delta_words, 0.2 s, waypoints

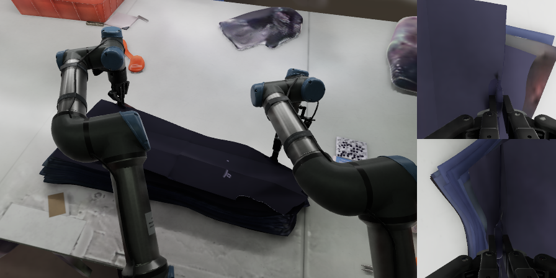R 248 907 630, -20 77 -60, -33 -63 -70, 9. L -381 912 915, -8 97 -21, 31 23 92, 10. Camera 1007, 0 79 62, 100 0 0

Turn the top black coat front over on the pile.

R down 3 away 1 tipaway 0 close 9 L right 2 down 7 away 1 tipaway 0 close 10
